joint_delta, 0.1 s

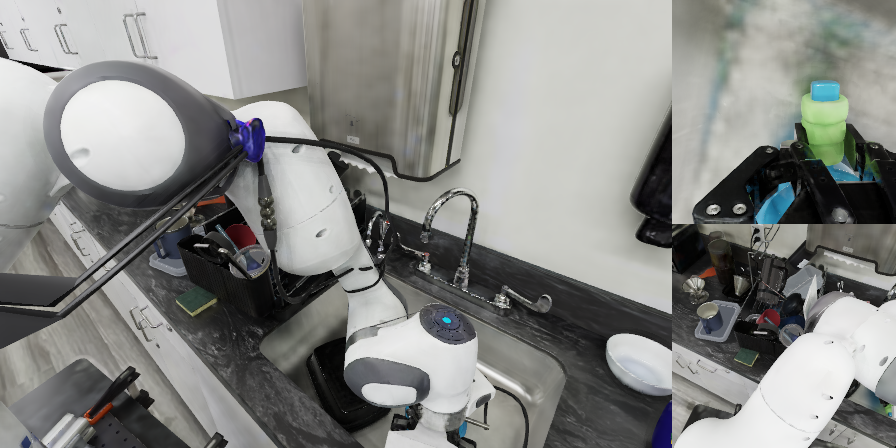R joints -29 48 -15 -114 26 160 -74, 395 -432 66, -1 -6 -100, -15 99 -5, 34. Camera 71 -458 740, 73 46 -51, 52 -85 -3

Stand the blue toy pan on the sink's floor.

R490529510525503516496466
